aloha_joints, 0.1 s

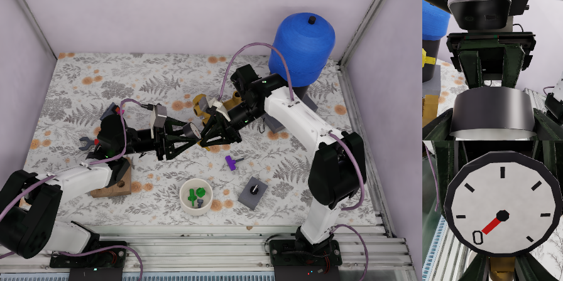R joints 28 103 89 -67 -59 -55, 250 -11 230, -32 80 -50, 92 15 -35, 18. L joints -26 80 31 53 54 -23, 254 25 255, 16 -99 4, -93 -14 34, 54. Camera -161 4 956, 49 -4 -87, -1 -100 4
[-0.462, 1.401, 0.545, 0.923, 0.950, -0.402, 0.58, 0.494, 1.790, 1.561, -1.168, -1.038, -0.954, 0.20]

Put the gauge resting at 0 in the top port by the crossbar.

[-0.462, 1.402, 0.545, 0.925, 0.950, -0.402, 0.14, 0.494, 1.790, 1.561, -1.168, -1.037, -0.954, 0.42]
